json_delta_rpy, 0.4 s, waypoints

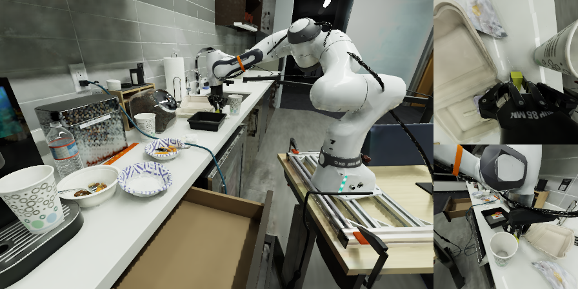R 403 -612 26, -10 -14 -99, -81 59 -1, 30. Camera 426 613 377, -1 -90 -43, -100 1 0

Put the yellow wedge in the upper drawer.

{"arm": {"position": {"x": 5.8, "y": 25.5, "z": 76.3}, "rotation": {"roll": 0.9, "pitch": -0.1, "yaw": -0.3}, "grip": 0.00}}
